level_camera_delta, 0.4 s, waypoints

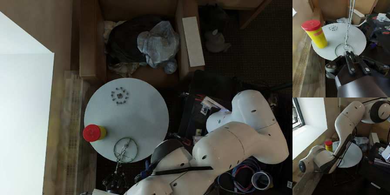R -130 970 -222, 17 63 76, 97 1 -23, 15. Camera 1011, 0 99 15, 100 0 0

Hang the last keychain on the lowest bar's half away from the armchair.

R505499504500500500485
